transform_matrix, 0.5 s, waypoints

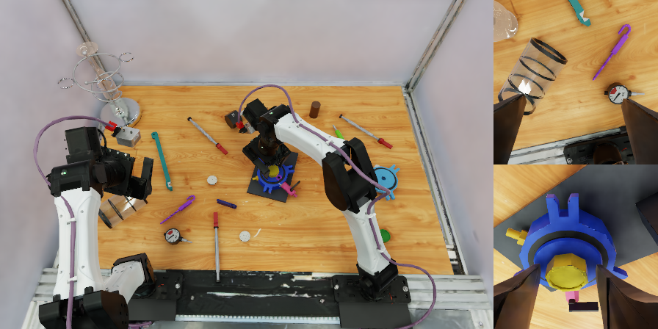R 350 -44 54, 11 10 -99, 67 -74 0, 56. L 218 325 204, 55 -15 -82, -26 -97 1, 93. Camera -163 7 962, 50 3 -86, 2 -100 -2
right matrix: 0.731 0.674 0.111 0.350 0.667 -0.739 0.098 -0.044 0.148 0.002 -0.989 0.054; gripper: 0.056
left matrix: 0.795 -0.257 0.550 0.218 -0.208 -0.966 -0.150 0.325 0.570 0.005 -0.821 0.204; gripper: 0.093

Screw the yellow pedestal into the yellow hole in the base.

right matrix: -0.051 0.999 0.002 0.345 0.989 0.050 0.137 -0.044 0.137 0.009 -0.991 0.056
left matrix: 0.796 -0.256 0.549 0.218 -0.208 -0.967 -0.149 0.325 0.569 0.004 -0.822 0.204
